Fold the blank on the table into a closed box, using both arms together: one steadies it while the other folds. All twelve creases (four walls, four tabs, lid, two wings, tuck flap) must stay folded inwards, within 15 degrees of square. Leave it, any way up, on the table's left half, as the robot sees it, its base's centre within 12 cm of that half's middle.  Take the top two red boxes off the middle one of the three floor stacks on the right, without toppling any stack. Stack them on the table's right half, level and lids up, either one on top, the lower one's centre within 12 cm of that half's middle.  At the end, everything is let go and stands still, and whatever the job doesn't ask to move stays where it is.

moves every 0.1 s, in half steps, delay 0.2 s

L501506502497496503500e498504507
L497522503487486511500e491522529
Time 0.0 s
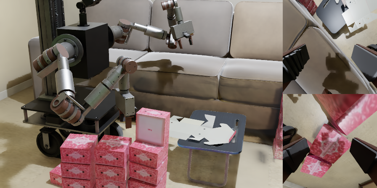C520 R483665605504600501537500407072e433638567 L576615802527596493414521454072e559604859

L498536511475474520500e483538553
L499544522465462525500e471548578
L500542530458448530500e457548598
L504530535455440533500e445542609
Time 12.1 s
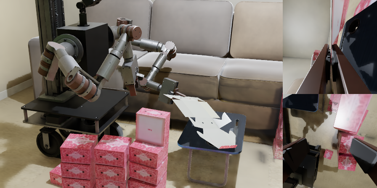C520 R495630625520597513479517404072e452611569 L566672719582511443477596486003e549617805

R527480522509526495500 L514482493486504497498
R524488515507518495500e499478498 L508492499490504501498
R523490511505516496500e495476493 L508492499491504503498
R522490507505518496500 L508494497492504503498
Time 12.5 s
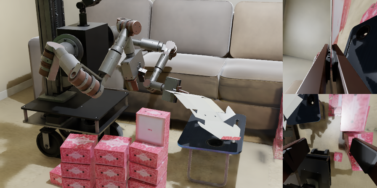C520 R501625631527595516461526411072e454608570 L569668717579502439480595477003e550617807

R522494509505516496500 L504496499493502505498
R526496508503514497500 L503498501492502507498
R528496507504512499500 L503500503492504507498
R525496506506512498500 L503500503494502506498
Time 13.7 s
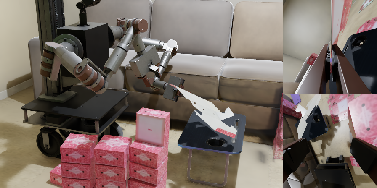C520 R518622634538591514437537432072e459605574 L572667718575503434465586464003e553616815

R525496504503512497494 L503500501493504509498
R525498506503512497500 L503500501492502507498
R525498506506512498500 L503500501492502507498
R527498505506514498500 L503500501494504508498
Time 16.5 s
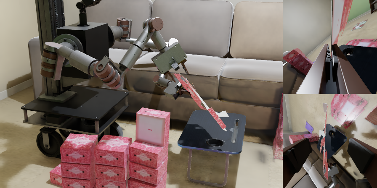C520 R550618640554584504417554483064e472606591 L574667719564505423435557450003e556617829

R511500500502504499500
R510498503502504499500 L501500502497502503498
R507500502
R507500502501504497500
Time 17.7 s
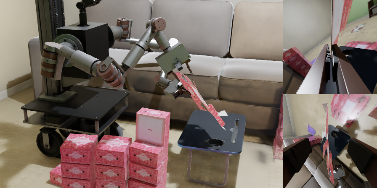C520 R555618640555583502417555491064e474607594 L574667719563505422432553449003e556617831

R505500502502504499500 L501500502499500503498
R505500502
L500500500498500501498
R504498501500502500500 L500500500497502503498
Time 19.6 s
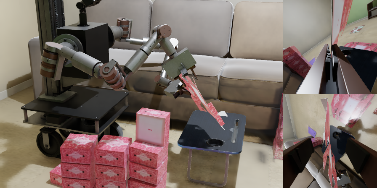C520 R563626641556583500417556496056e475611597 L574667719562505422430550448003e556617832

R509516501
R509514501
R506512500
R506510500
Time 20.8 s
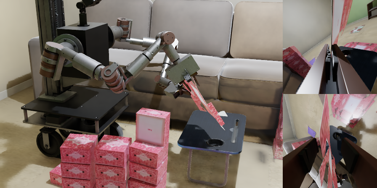C520 R567633641556583500417556496040e475614599 L574667719562505422430550448003e556617832

R504506499
R504504499
R503504501
R503504501
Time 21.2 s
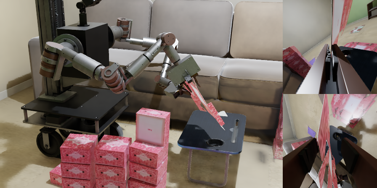C520 R568634641556583500417556496040e475614599 L574667719562505422430550448003e556617832

R502504499
R502504499
R502504499
R502504499
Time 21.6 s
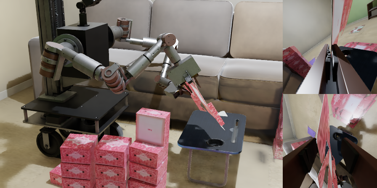C520 R568635641556583500417556496040e475615599 L574667719562505422430550448003e556617832

R503504501
R503504501
R502504499
hold
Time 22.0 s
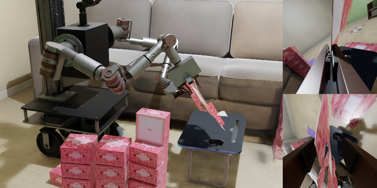C520 R569636641556583500417556496040e475615599 L574667719562505422430550448003e556617832

hold
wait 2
R500500500500500500495
R500500500500500500495
R500500500500500500495
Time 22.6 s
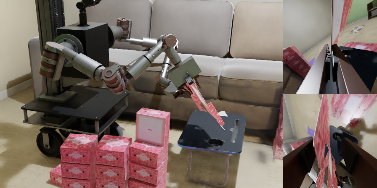C520 R569636641556583500417556496037e475615599 L574667719562505422430550448003e556617832

R500500500500500500495
R500500500500500500495
R500500500500500500495
R500500500500500500495
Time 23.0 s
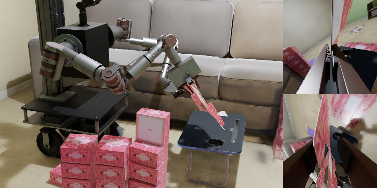C520 R569636641556583500417556496030e475615599 L574667719562505422430550448003e556617832

R500500500500500500495
R500500500500500500495
R500500500500500500495
R500500500500500500495
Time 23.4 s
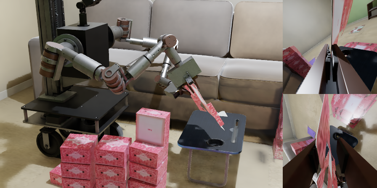C520 R569636641556583500417556496023e475615599 L574667719562505422430550448003e556617832

R500500500500500500495
R500500500500500500495
R500500500500500500495
R500500500500500500495
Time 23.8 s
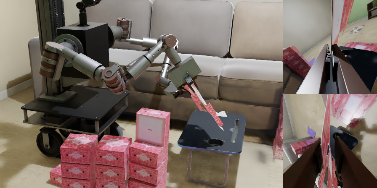C520 R569636641556583500417556496016e475615599 L574667719562505422430550448003e556617832

R500500500500500500495
R500500500500500500495
R500500500500500500495
R501500502500500500495
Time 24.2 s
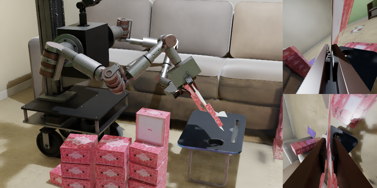C520 R569636641556583500417556496007e475615599 L574667719562505422430550448003e556617832

hold
hold
hold
R500500500500500500509
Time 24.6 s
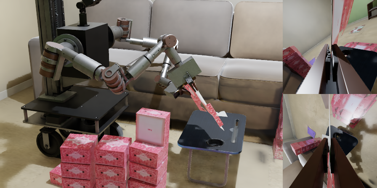C520 R569636641556583500417556496004e475615599 L574667719562505422430550448003e556617832

hold
hold
hold
R508496497491486499500 L499502498
R517492494485472499500 L499500496502500499498
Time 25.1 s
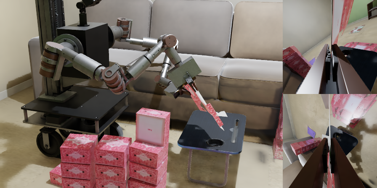C520 R569636641556583500417556496004e475615599 L574667719562505422430550448003e556617832

R519490493483470500500 L499500496504502499498
R517490494481470500500 L499500496
R516490496480470499500 L499500496503502501498
R515490499482472498500 L498500494
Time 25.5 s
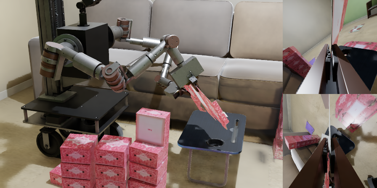C520 R572635641556583502422554469004e476612600 L574668719561507421430551450003e556617832

R511490502481472500500 L499500496502502499498
R511490502480470499500 L497502497
R512490504482470498500 L499500496502502499498
R510492505480470499500 L499500496
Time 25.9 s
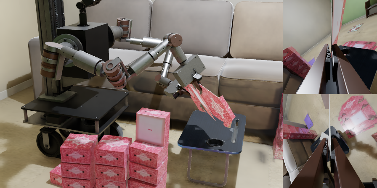C520 R575633641556583503432548444004e477608600 L573668718560508421429552452003e556616831

R511492507480470499500 L499500496503502501498
R511492507480472499500 L497502497504502501498
R510492509480472499500 L499500496
R508492512482470498500 L499500496502502499498
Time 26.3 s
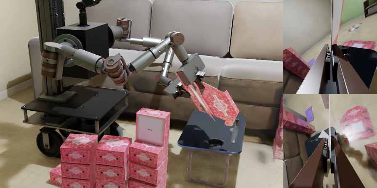C520 R577632641556582503448539424004e478605601 L573668717559510420429553454003e556615831

R509492514482470498500 L497500497
R510492516480470499500 L499500496503502501498
R511492517480470499500
R508492516483474500500 L499498498500502500498
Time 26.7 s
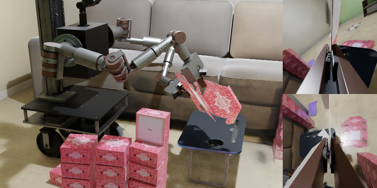C520 R580631643557582504469526409004e479602604 L572668716558511419428554456003e557614831

R504494511489486500500
R504494511491486499500
R505496513487478498500 L499502498502502499498
R505496513489480498500
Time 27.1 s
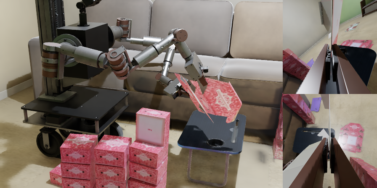C520 R581629646557582504483516403004e480600606 L572668716557512418427553457003e557613831

R504496511489484500500 L499500498
R503498509489484500500
R502498512491484499500
R501498510491488499500 L499500498503502501498
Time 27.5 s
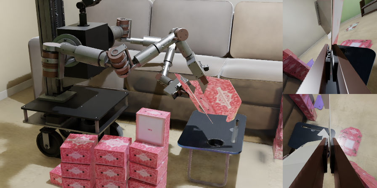C520 R582629649557582505498507400004e481598608 L572668716556512418427553458003e557612831

R501498508491490499500
R501498508494488500500 L499500498
R500498506494490500500
R500498506493492498500
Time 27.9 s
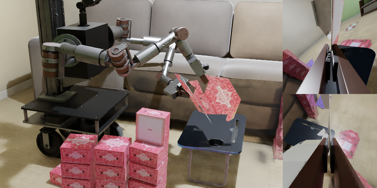C520 R582628651557582505508501400004e481597609 L572668716556513418427554459003e557612831

R500498506496490499500e502508506 L497500499502502499498
R500498506496492499500
R500500506497496499500
R499500504497494499500
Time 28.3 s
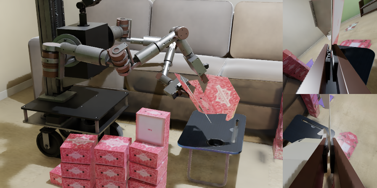C520 R583627652557582505514496401004e482597610 L571668715555513418426554459003e557612831

R501500504496494499500
R501500504496494499500
R500498506496492499500
R499498504496494501500 L499500498
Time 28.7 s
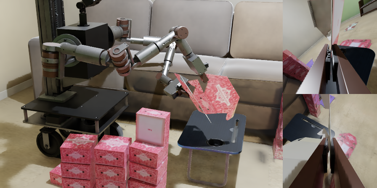C520 R582628653557582505518493402004e482598610 L571668715555513418426554459003e557612831

R499498504496494499500
R500498506496492499500
R501500504496494499500 L500500500502502499498
R502498506496494499500
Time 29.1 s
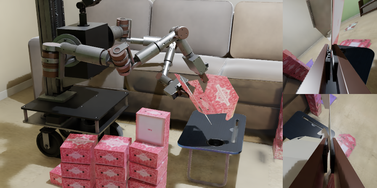C520 R583628654557582506524490403004e482597611 L571668715555513417426554460003e557612831

hold
hold
hold
hold
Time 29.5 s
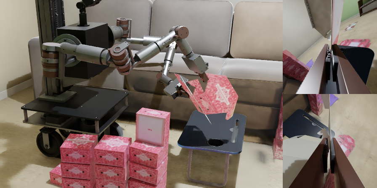C520 R583628655557582505526488404004e482597612 L571668715554514417426554460003e557611831

hold
R496500508491486499500 L499500496503502501498
R493502517484474497500 L495500493
R492502520482472498500 L495498493504502499498
R490504520482472498500 L495500493504504501498
R490504520482472496500 L498500494504504501498
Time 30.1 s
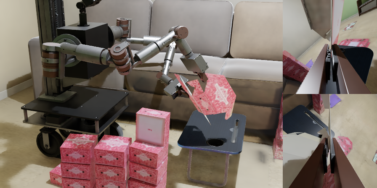C520 R582628657557582506540479411004e482597612 L571668714553515417425555463003e557610831

R490506519482472496500 L499500496
R488506519482472498500 L496498495502504499498
R488506519480472499500 L496500495504504501498
R493502509489484500500
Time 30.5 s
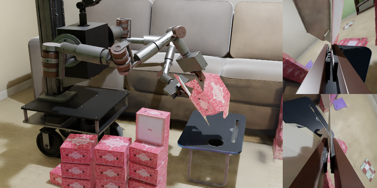C520 R579629662557582507558466426004e482597611 L570668713551518416425556466003e557608830

R493504509491486499500 L499500498
R490506512486478497500 L499500496502502499498
R491506510489482498500 L499500496
R491504510491486499500 L499498496501502502498
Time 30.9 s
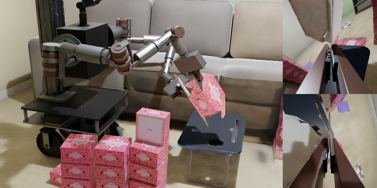C520 R577630665558581508568458440004e482597611 L570668712550519415424557469003e558607830

R489504510489484500500 L497500497
R490506508489484500500 L499500498500502500498
R494504506493488498500 L499500498
R494504506493490498500 L499500498503502501498
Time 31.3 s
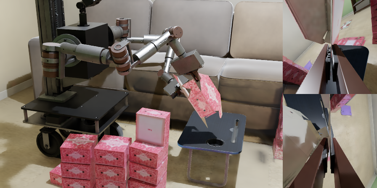C520 R575631667557582509574453452004e482597611 L569668712548520415424557470003e558606830

R491504505493490498500 L497500499
R493504505493490498500 L499498498
R495504504493490498500
R493502505494492500500 L499502498
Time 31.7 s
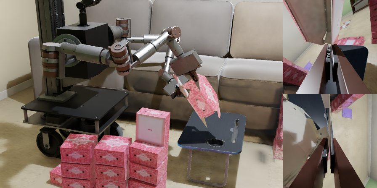C520 R574632668558581509577450460004e481597610 L569668711548521415423558472003e558605830

R495502504496494499500 L499502498503502501498
R497502503497494499500
R496502501496496499500 L499500498
R496502501496496499500
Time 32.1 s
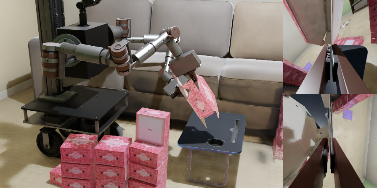C520 R573632669558581509579448466004e481597609 L569668711547522414423558473003e558605830

R497502503497494499500
R496502501497494499500 L499500498
R496502501
R497502503496496501500 L497500499502502499498
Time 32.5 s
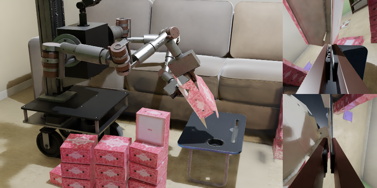C520 R572632670558581509579446471004e481597609 L569668711547522414423558473003e558605830

R497502503496494499500
R496500501
R496502501497496499500
R497502503496494499500
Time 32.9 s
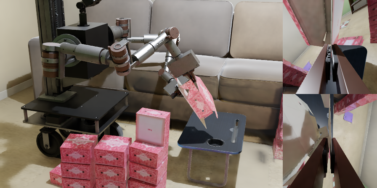C520 R571633670558581509580446475004e481597609 L568668711546522414423558474003e558604830

R496502501496494501500 L499500498
R496502501
R498502501497498499500
R500500500
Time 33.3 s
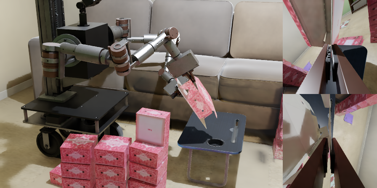C520 R570633671557581509581445479004e481597608 L568668710546522414423559474003e558604829

hold
hold
hold
R500500500500500500518
R500500500500500500518
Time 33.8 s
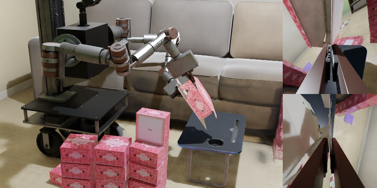C520 R570633671558581509581445480004e481597608 L568668710546522414423558474003e558604829

hold
hold
hold
hold
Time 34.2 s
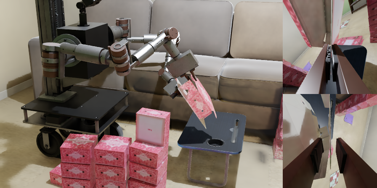C520 R570633671558581509581445480022e481595608 L568668710546522414423558474003e558604829

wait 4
R473462497
R447424494
R458442500495492498500
R475476507490486497500
R479488507491486499500
R481496511487482498505
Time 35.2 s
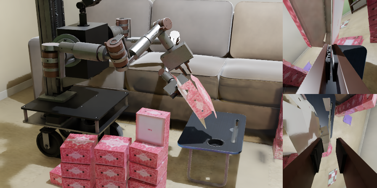C520 R561623671558581509581444486022e479591605 L568668710546522414423558474003e558604829

R481506518484476497505
R486506514487480498500
R485506512487482498500
R483508517484478497500
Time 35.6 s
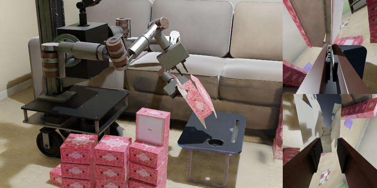C520 R557624673557582509582442504026e479590605 L568668710546522414423558474003e558604829

R486508514487482498500
R486508514487480498507
R483508517484476497507
R486506514487482498500
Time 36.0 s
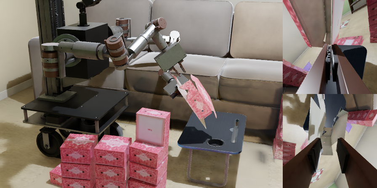C520 R554625676557582509578443524031e479589605 L568668710546522414423558474003e558604829

R484506514487482498500
R481508518484476497500
R486508514487480498500
R486508514487482498506e503506508
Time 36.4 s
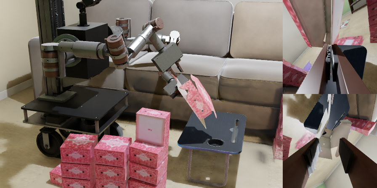C520 R550627680557582509572445543033e479588606 L568668710546522414423558474003e558604829

R483508517484478497506e503506509
R486506514487482498500
R486508514487482498500
R483508517484476497500
